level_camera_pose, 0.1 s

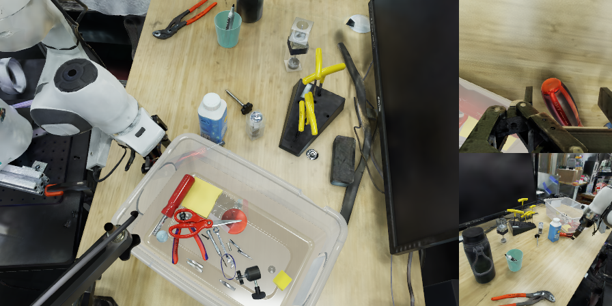R -143 789 380, 30 95 0, -3 1 100, 72. Camera 815, 0 89 45, 100 0 0
R464697345530595500497501600072

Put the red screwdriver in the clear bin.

R465699344531595499498502600071
